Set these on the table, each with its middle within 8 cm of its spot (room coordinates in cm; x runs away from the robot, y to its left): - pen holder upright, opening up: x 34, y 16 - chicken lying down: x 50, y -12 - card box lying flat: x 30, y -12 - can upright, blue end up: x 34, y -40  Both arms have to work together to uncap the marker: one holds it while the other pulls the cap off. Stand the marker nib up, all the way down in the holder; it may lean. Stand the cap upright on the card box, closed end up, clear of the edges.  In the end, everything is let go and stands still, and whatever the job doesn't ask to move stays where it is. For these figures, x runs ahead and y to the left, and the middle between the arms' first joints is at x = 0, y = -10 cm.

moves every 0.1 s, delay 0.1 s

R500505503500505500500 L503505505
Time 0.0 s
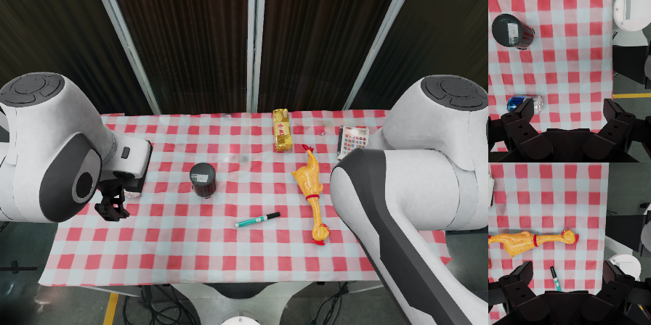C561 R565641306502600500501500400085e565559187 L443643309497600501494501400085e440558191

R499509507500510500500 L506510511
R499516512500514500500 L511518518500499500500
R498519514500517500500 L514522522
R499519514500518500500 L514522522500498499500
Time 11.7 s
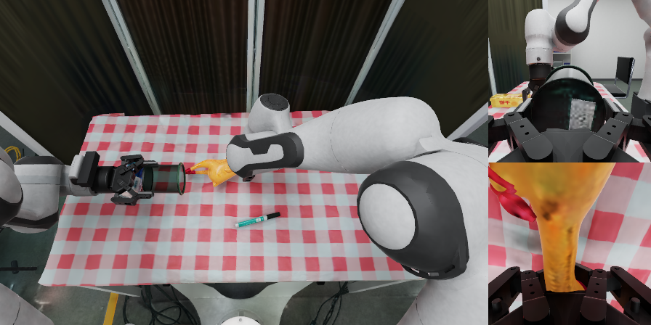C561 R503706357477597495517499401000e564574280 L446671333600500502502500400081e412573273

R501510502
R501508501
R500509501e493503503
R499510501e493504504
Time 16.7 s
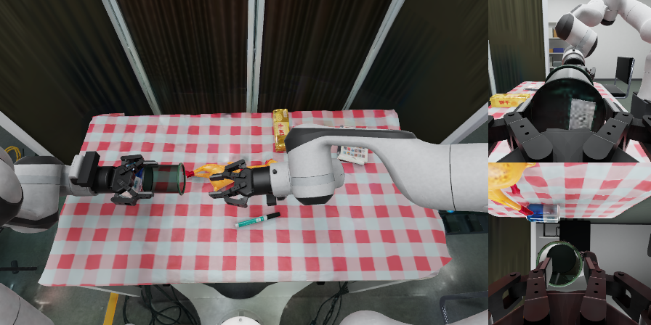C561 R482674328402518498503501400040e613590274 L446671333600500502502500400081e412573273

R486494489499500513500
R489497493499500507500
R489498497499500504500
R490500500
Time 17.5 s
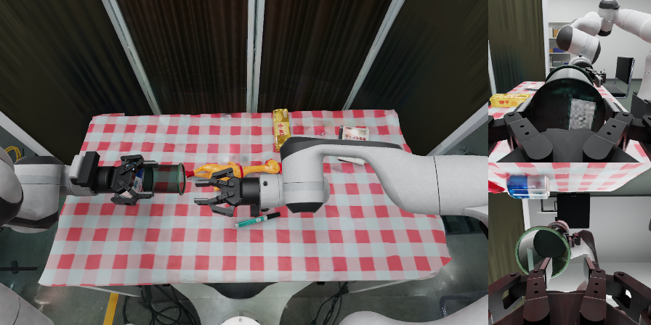C561 R474671323400501497503499400040e618604279 L446671333600500502502500400081e412573273

R493501500
R494502499
R497501500
hold
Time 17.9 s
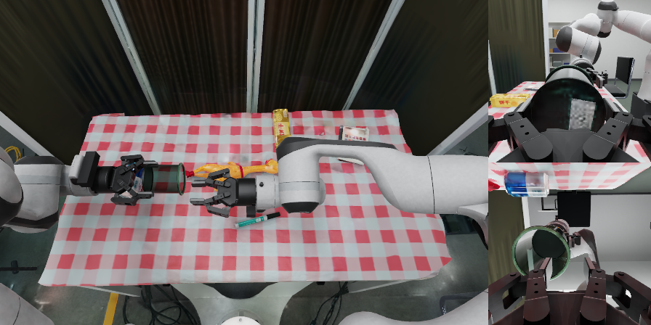C561 R471671323400500498502499400040e617606280 L446671333600500502502500400081e412573273

hold
hold
hold
hold
hold
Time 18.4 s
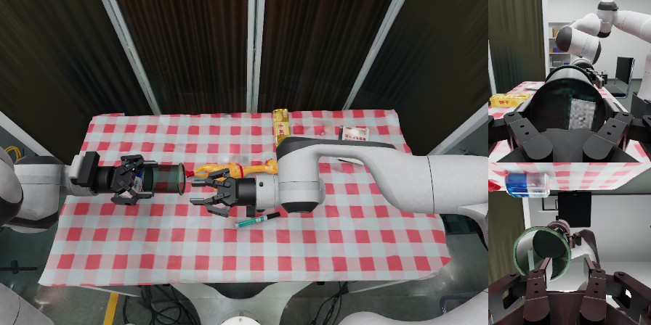C561 R471671323400500498502499400040e617606281 L446671333600500502502500400081e412573273

hold
R491500500
R482501501
R475502501
R477503502
R484501503
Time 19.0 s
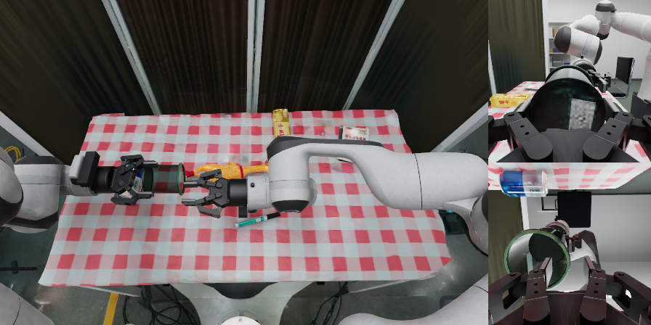C561 R465672323400500498502499400040e614609284 L446671333600500502502500400081e412573273

R491500502
R492500502
R491500501
R490500501
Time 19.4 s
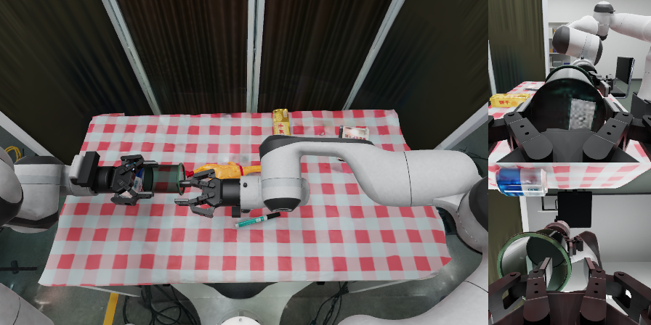C561 R461672323400500498502499400040e611611287 L446671333600500502502500400081e412573273

R491500501
R492501501
R493500502
R494500501500500500460
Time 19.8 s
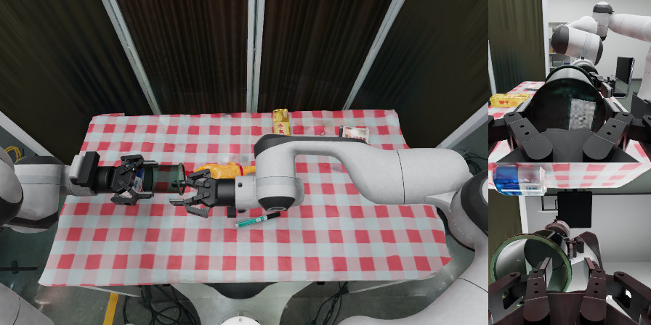C561 R458672323400500498502499400040e610613289 L446671333600500502502500400081e412573273

R497500501500500500460
R499500501500500500463
R499500501500500500472
R499500501500500500482
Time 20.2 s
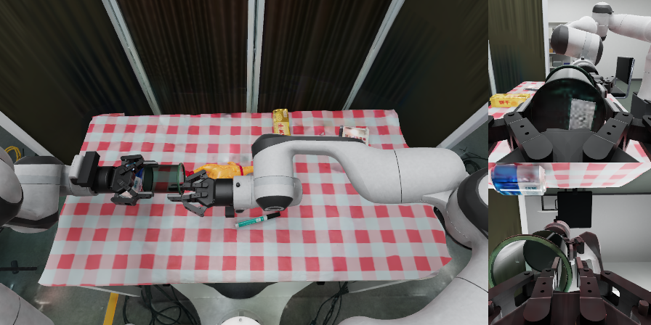C561 R457672323400500498502499400014e609613289 L446671333600500502502500400081e412573273

R499500501500500500491
R499500500500500500492
R499500500500500500492
R499500500500500500492 L500500500500501500514
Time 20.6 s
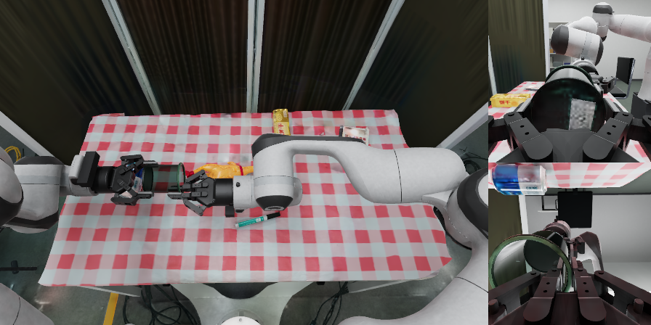C561 R456672323400500498502499400008e609613289 L446671333600500503503500400081e412573273

hold
L498500499
L495500500
L482500500
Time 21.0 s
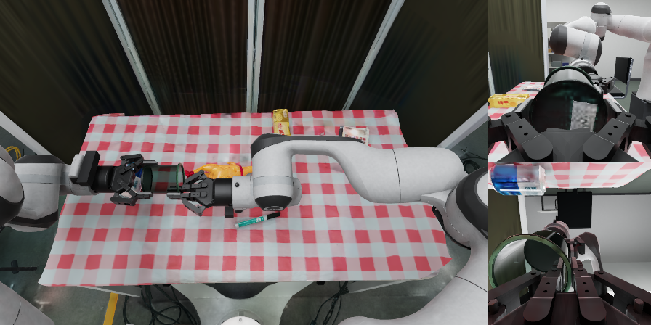C561 R456672323400500498502499400008e608613290 L446671333600500501501500400085e412573274

L472500500
R498501497500500495492 L465499500500500504500
R496503494500500491492 L465498500499500507500
R492503490500500484492 L468495501499500513500
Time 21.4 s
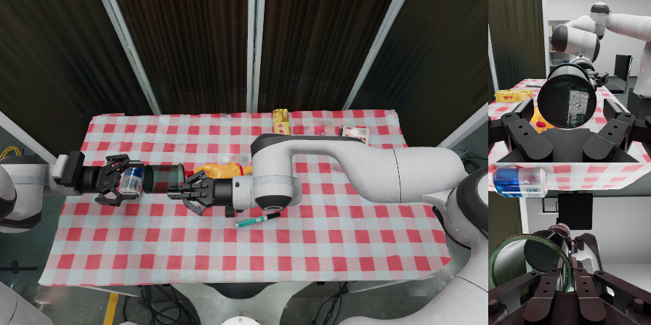C561 R456673323400504499501499400008e607612290 L434671333600504502502500400085e409574273

R489502489500499482492 L468494500500500515500
R489503489500500480492 L467494499500499517500
R489503489500500481492 L468495499499499517500
R491505490500500481492 L468497500499500517500
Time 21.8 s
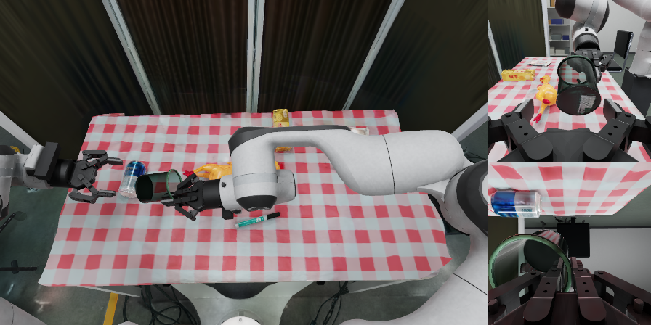C561 R452674318404529498502499400008e598599290 L420668333597525502502500400085e411569267

R491505491500500482493 L468495500500500517500
R490504490500500481493 L467495500500500517500
R490504490500500481493e442439468 L467495499500499517500
R490504490500499480493 L468495499499500517500
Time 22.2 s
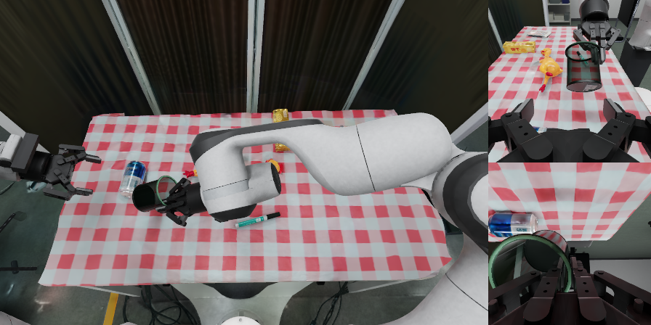C561 R449676314415553499501499400008e582583285 L407666332588548502502501400085e414564262

R491505488500499480493 L467496500499500517500
R491505489500500481493 L467495500500500517500
R492507490500500481493 L466495500500499517500
R494508492499500481493 L467494499500499517500
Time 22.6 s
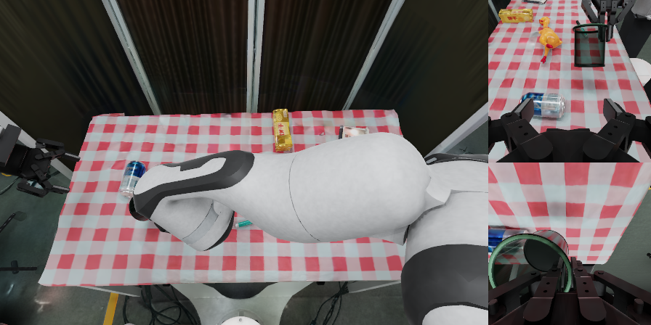C561 R445677309433574499501500400008e556562263 L392664332573568501501500400085e417561257

R494506492499500480493 L467494499500499516500
R493505491500500480493 L481497500500499509500
R493505492500500480493 L495500500
R493504493501501480493 L503503500
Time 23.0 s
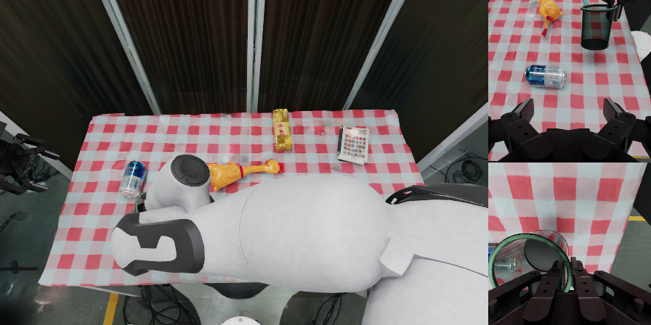C561 R442680304455589498502499400008e544559252 L382662332560580501501501400085e419559254

R493502494501501480493
R492504494501500481493
R492505494500500482493
R493509496500501485493
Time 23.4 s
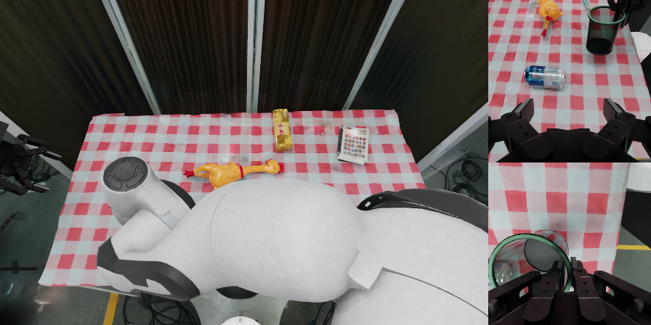C561 R439682300481598498502499400008e538561251 L383663332560580501502501400085e419559254

R494511496501501488493
R496515498501500492493
R498515500501500494493
R499511501501500496493
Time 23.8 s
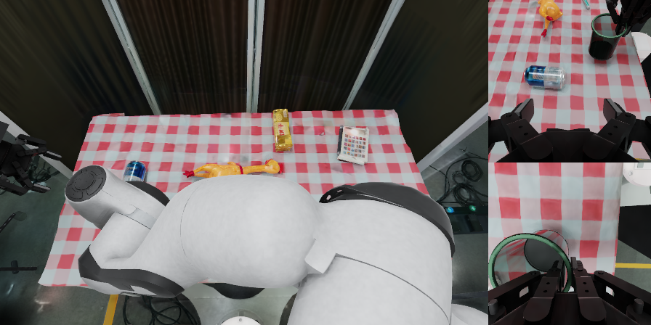C561 R437687297497600499501499400008e532565254 L383663332560580502502501400085e419559254

R499508502
R499506501
R499507502
R499507502
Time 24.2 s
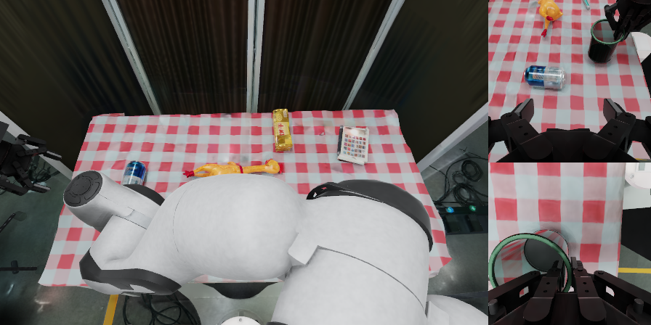C561 R437691297499600499501499400008e529567256 L383663332560580502502501400085e419559254

R499506501
R499506501
R500505502
R500503502
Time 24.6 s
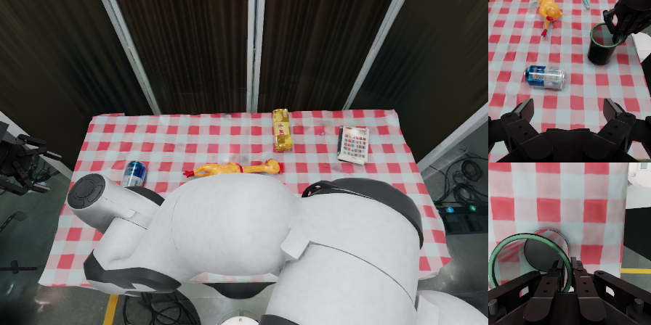C561 R437694297499600499501499400008e528568257 L383663332560580502502501400085e419559254

hold
R499498501
hold
hold
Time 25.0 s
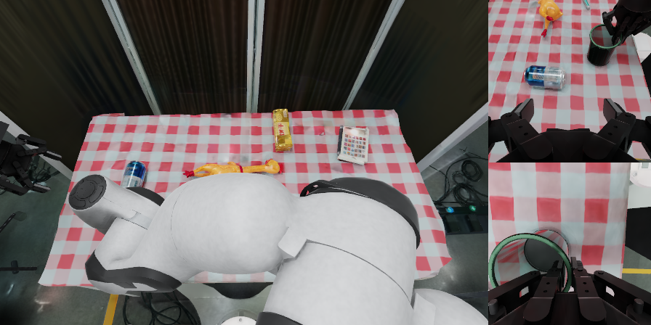C561 R437695297499600499501499400008e528569258 L383663332560580502502501400085e419559254

hold
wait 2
R500503500
R501505500
R500508500
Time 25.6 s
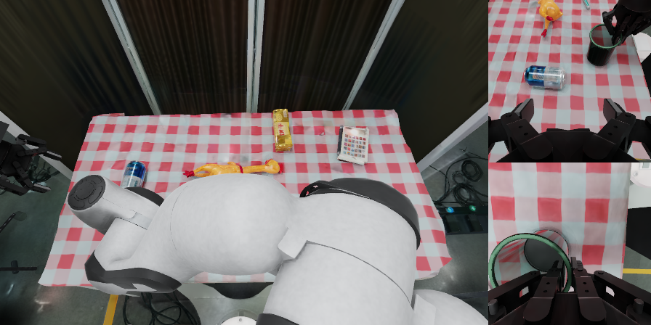C561 R437695297499600500501500400008e528569258 L383663332560580502502501400085e419559254

R499508500
R499508500
R499507501
R500500500
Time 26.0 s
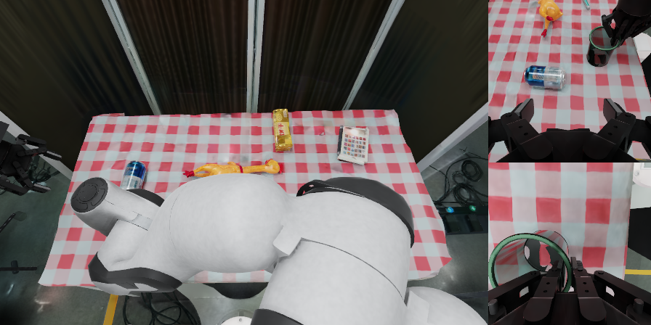C561 R437697297499600500501500400008e527569258 L383663332560580502502501400085e419559254

hold
hold
hold
R500500500500500500526
R500500500500500500526
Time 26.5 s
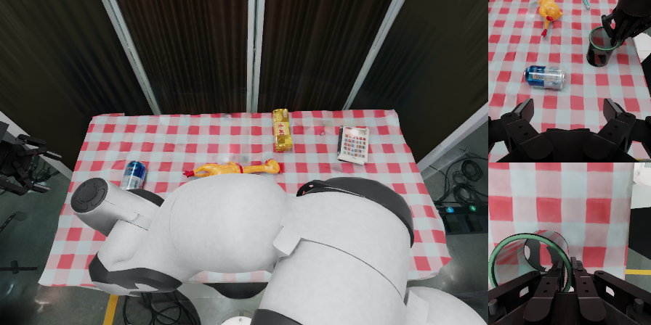C561 R437697297499600500501500400009e527569258 L383663332560580502502501400085e419559254

R500499500500500500525
R500499500500500500516
R500487500500500500508
R500475499
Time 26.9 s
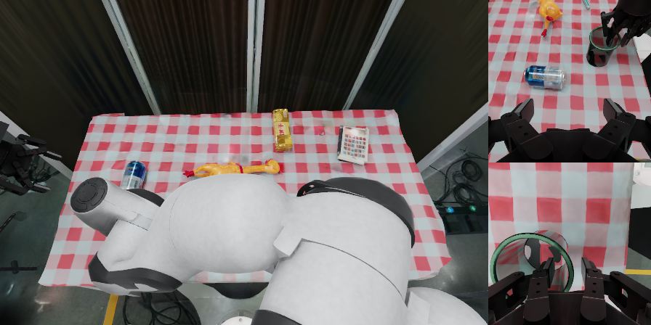C561 R437696298499600500501500400034e528569257 L383663332560580502502501400085e419559254

R506467502500499500540
R512469505500499500540
R523487512499499500540
R528499515499498500539
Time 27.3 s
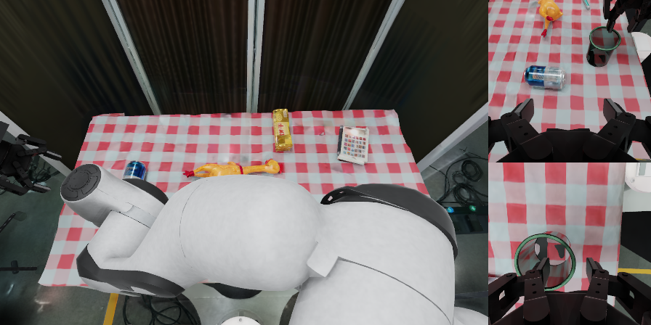C561 R440685299499600500502500400050e533564253 L383663332560580502502501400085e419559254

R531506516500497500531
R529503516500497501522
R529501516500498500514
R529501517500498500505
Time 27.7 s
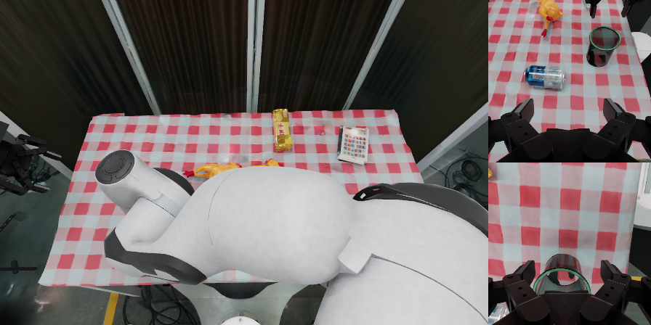C561 R453686306500600500506500400082e538561253 L383663332560580502502501400085e419559254

R529502517 L508502499499500502460
R529502516500498501500 L517504498499500504460
R530501516500497501500 L529507497498499506460
R529502517500497501500 L533508497498498507467
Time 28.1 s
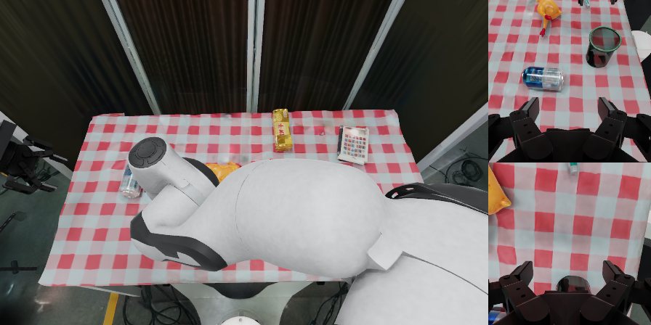C561 R465686314500600499509499400085e542560252 L387664332558582501502499400068e421558252

R529503516 L534510496498499507477
R529502517501498500500 L533509496499499507486
R529501517501497500500 L533509496499498507495
R529501517500497500500 L532509496499498507500
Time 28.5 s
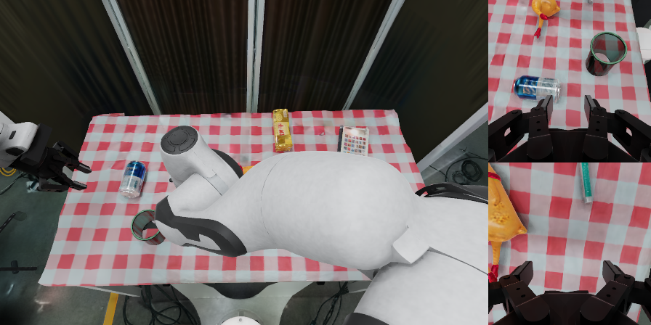C561 R478687321500600500512500401085e546558252 L401667331550587500504497400040e428554245

R529502517500497501500 L533509495498498507500
R529502517 L532509496498498507500
R529502516500498500500 L532508497498499507500
R529502516500497500500 L533508497499499507500
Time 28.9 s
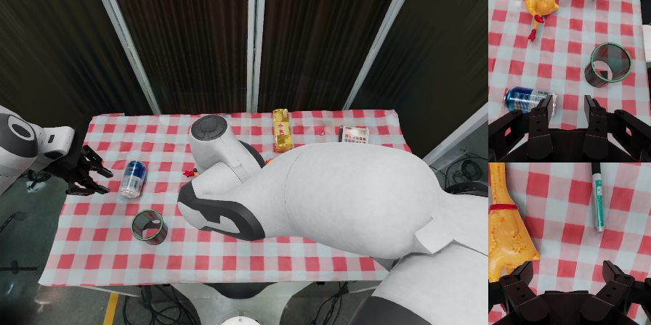C561 R490688328499600499516500401085e550558253 L415671329541591499507495400039e434552238

R529502517 L533508497499498507500
R530502517500498500500 L533509496499498507500
R529502517500497500500 L532508496498498507500
R528502517 L532508497499498507500
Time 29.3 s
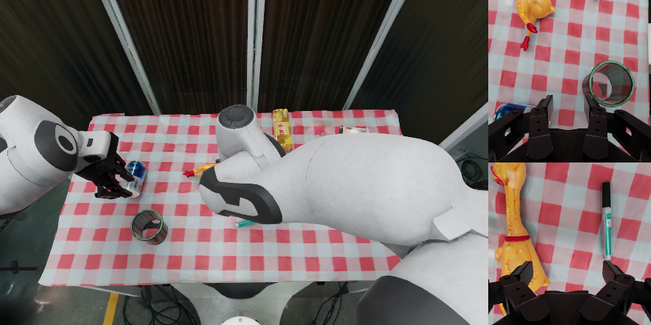C561 R503689335500600499519499402085e553558254 L429674328532595498510494401039e438551233

R529502518501498500500 L533508497499499507500
R529503519501497500500 L533508496499498507500
R528503518500497500500 L532508497499498507500
R529503518500497500500 L532508498499498506500
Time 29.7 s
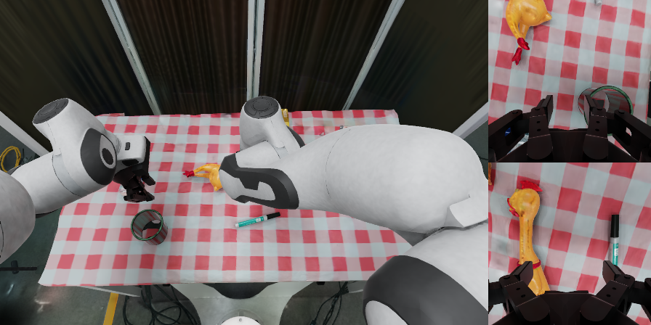C561 R515689342500600500523500403085e556558256 L443677327522597497513493401039e441551231

R529503519 L532509496499498506500
R529502519500498500500 L532508497499498507500
R528503519500497500500 L533509498499499507500
R529503518 L533509498499499507500
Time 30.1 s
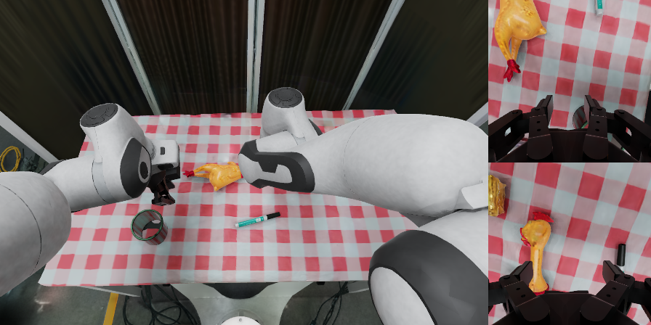C561 R527690349500600500526500403085e559559259 L456681325513599496516494402039e444551232

R530502518500497500500 L532509499499498507500
R530502518500497500500 L532509499499498507500
R529502519500498500500e502506510 L534509499499498507500
R529503519500498500500e502506511 L533509499499498507500
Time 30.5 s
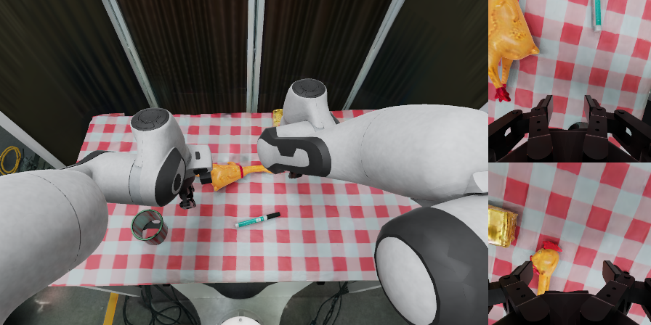C561 R540691356499600500529500404085e562561262 L470684324504600495519494402039e446551235

R527503518500497500500 L533509498499498507500
R529503518499497500500 L533508499499498507500
R531503518499497500500 L533508498499498507500
R530502519 L533508499499498507500
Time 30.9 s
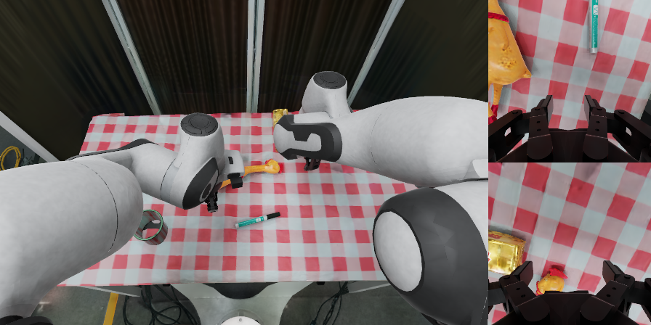C561 R553692363499600499533500406085e564563266 L484688323494600494522495403039e449553242

R528502519500498500500 L533509498499498507500
R528502518500497500500 L533509499499498507500
R529503519 L533508499499498507500
R530503519500498500500 L532508499499498507500
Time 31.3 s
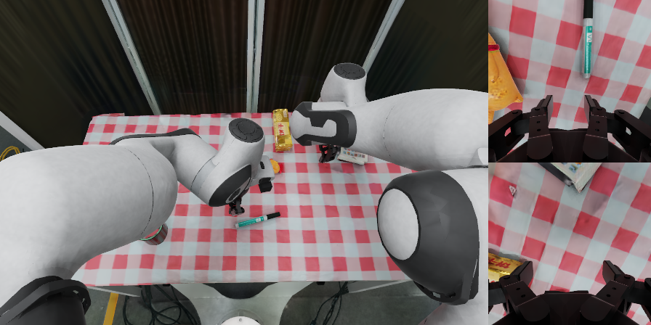C561 R565693370499600499536500407085e568566271 L498691322485599493525496403039e452556251

R530503519500497500500 L533508498499498507500
R529503519 L533509498499498507500
R529503518500498500500 L533508499499499508500
R529502519500497500500 L532508500500499508500
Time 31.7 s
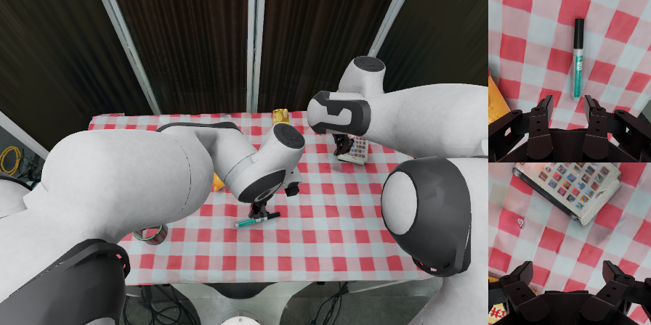C561 R577694377499600500539500408085e572570276 L511694320476597491528498404039e457561260

R530502518499497500500 L533509500500498508500
R530502519 L533509499500498507500
R530503519500498500500 L519506501499499505500
R529503519500497500500 L505502502
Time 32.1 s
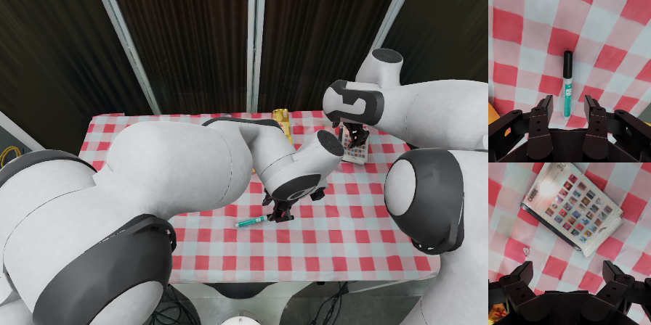C561 R590694385500600499542499409085e576576281 L525697319468594490530500404039e465567268

R527503517 L494499503
R523502515500498500500 L496500502
R517502513
R509501507
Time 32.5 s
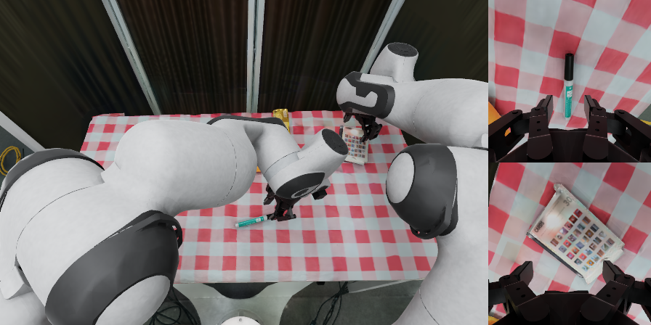C561 R600695391500600500545500411085e580581285 L525697320466594490530500405039e466569269

R508501506
R508501506499499500500
R510502506
R509502506
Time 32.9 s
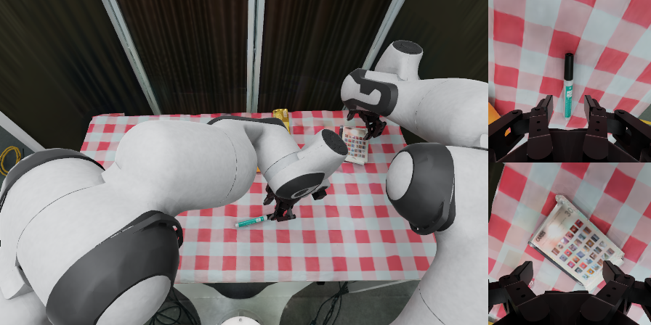C561 R604695393499600499546499411085e582584286 L525698320466594490530500405039e466569269

R507501505
R506500505500499500500
R507501505
R507502505
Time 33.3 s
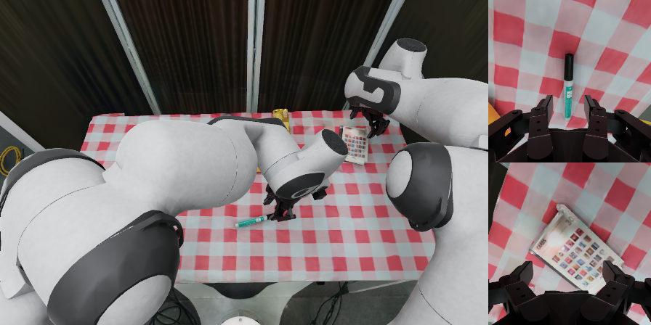C561 R607695395499600499546499411085e583586288 L525698320466594490530500405039e466569269

R504502503
R501501502
hold
hold
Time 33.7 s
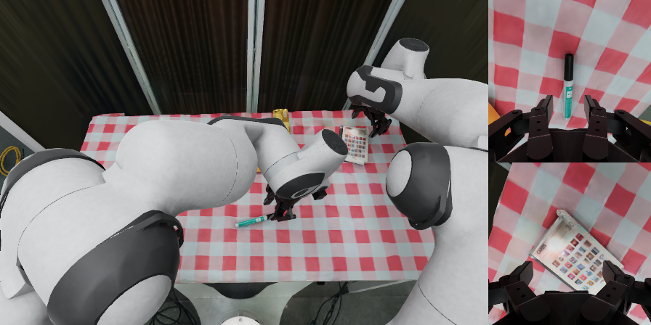C561 R608696395499600499546499411085e584587289 L525698320466594490530500405039e466569270

R505505504 L498507499
R510511506 L495515498500501500500
R518519510 L491525498501502500500
R522522511 L490528499501503499500
R521521512 L492525499
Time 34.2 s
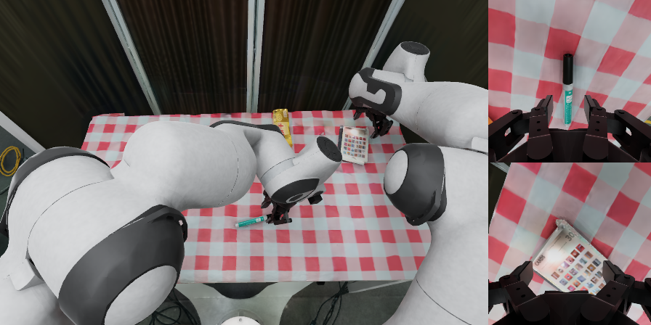C561 R613701398499600499546499411085e586592291 L522705319466594490528500404039e466570271

R519519511 L493520499
R514518509 L495514499
R511517507 L497510499
R505516504 L499505500501500500460
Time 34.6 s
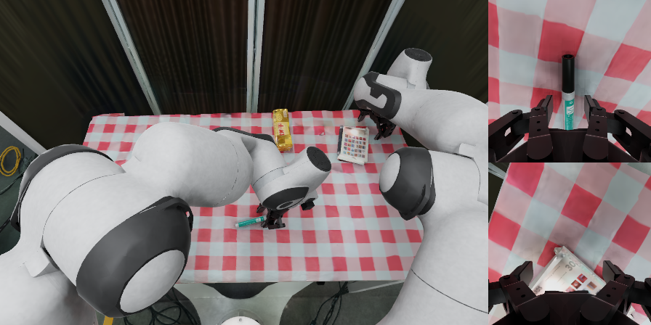C561 R620709402499600499546499411085e589602295 L520712318467594490527500404039e467573274

R502515502 L499502501501500500460
R497511499 L499500501501500500464
R494508498 L500500500500500500473
R491503496 L500501499500500500482
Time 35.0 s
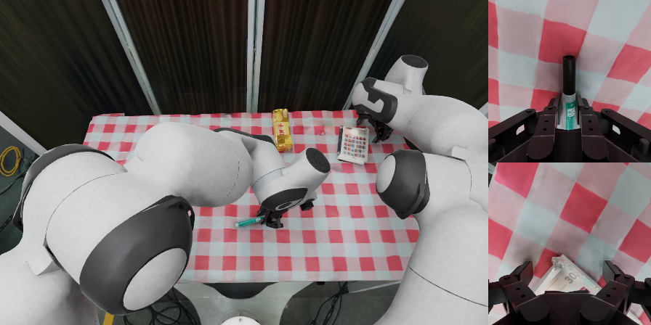C561 R620715402499600498547499412085e589605296 L519713319466594491527500404016e467573274

R489500494 L500501499500500500485
R491499491 L500495499500500500485
R493500489 L500488499500500500485
R497501493 L499483499
